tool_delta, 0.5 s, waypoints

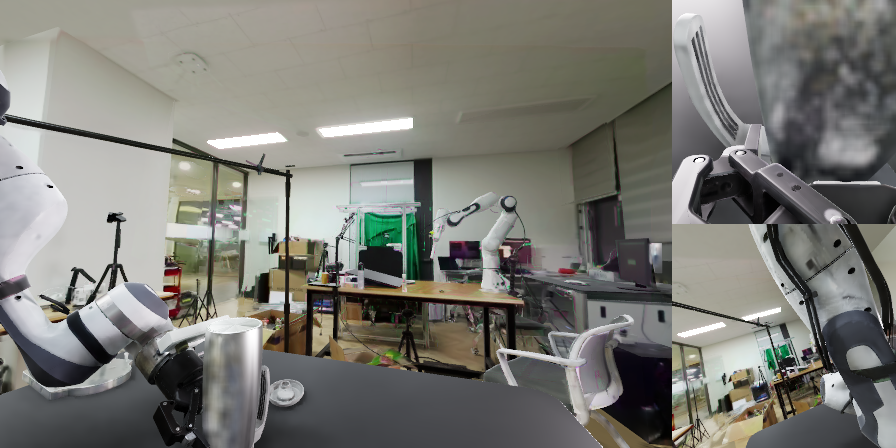R -174 315 477, 80 50 -33, -39 1 -92, 88. Camera 366, 0 -9 100, 100 -1 0

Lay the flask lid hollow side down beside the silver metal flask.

R525501420498492502501
